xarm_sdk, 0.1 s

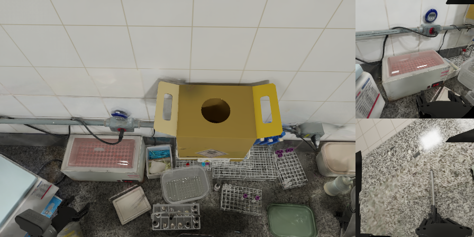R 227 -666 14, -11 -24 -97, 38 89 -26, 12. L 228 425 238, 75 -29 -60, -34 -94 3, 62. Camera 71 39 1200, 48 3 -88, 4 -100 -1
right.set_servo_cartesian([227.4, -665.5, 13.9, -164.9, -0.2, 156.6])
right.set_gripper_position(165)
left.set_servo_cartesian([228.0, 424.9, 237.7, 177.0, -53.2, -17.7])
left.set_gripper_position(850)

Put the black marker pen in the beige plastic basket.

right.set_servo_cartesian([227.3, -665.9, 13.7, -164.9, -0.2, 156.8])
right.set_gripper_position(0)
